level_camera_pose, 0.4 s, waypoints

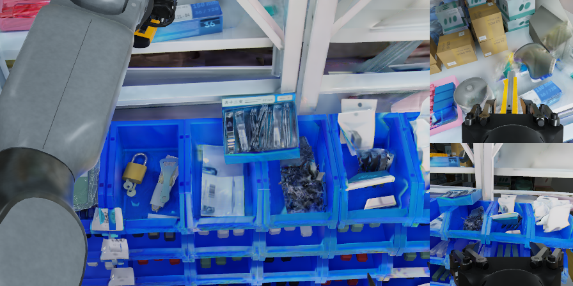R 264 884 405, -16 27 95, 98 -3 17, 89. L -95 694 755, 8 68 72, 96 14 -24, 45. Camera 968, 0 81 58, 100 0 0
R566721351484527595598497517089 L476674439508568572596514476045

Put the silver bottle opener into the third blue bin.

L477670424509568573596514476046
